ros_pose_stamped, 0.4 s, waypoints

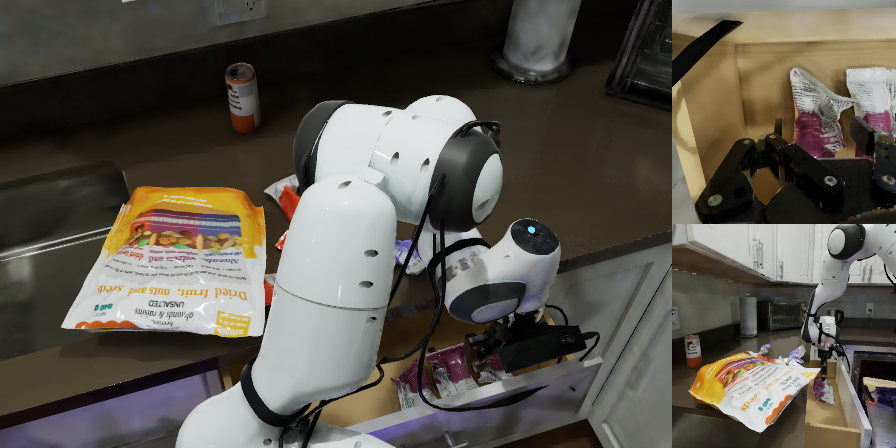R 337 -365 -132, 1 -1 -100, -18 98 -1, 71. Camera -316 -5 1047, 64 -7 -76, -12 -99 0
pose: {position: {x: 0.3371, y: -0.3646, z: -0.1325}, orientation: {x: -0.092, y: 0.996, z: -0.006, w: 0.002}}
gripper: {position: 0.0708}

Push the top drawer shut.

pose: {position: {x: 0.3142, y: -0.3637, z: -0.0060}, orientation: {x: -0.090, y: 0.996, z: 0.002, w: -0.002}}
gripper: {position: 0.0705}
